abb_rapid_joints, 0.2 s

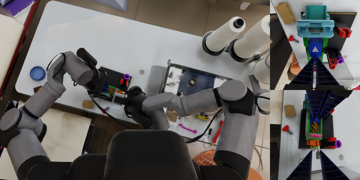R joints -73 -39 95 -118 -22 54 -48, 315 44 109, 37 48 -80, 93 -27 26, 21. L joints -41 43 -36 -95 67 88 -26, 344 131 112, -7 -23 -97, 95 -31 1, 8. Camera 145 -1 1159, 18 0 -98, 0 -100 0
T_ROB_R: MoveAbsJ [-72.5,-38.7,95.1,-117.6,-21.8,54.4,-48.0], vmax, fine, tool0;
T_ROB_R: g_MoveTo 21.1;
T_ROB_L: MoveAbsJ [-41.4,43.1,-35.8,-95.1,67.4,87.6,-25.6], vmax, fine, tool0;
T_ROB_L: g_MoveTo 7.5;

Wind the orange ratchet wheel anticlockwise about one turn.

T_ROB_R: MoveAbsJ [-73.1,-40.4,94.8,-120.4,-22.2,56.4,-47.5], vmax, fine, tool0;
T_ROB_R: g_MoveTo 22.3;
T_ROB_L: g_MoveTo 0.0;
